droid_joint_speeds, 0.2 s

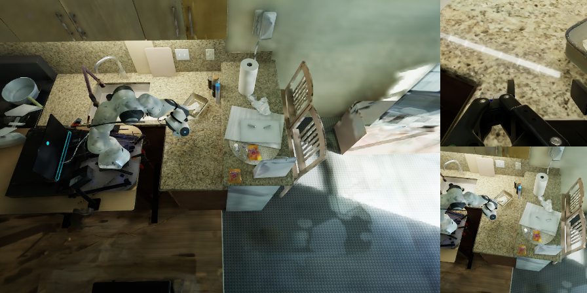R joints -4 33 18 -128 66 133 29, 440 262 98, -18 76 -62, 97 25 1, 66. Camera 601 -813 1644, 8 45 -89, 99 -17 0

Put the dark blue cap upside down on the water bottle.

[-0.29, 0.24, -0.03, -0.03, 0.04, -0.35, -0.38, 0.25]
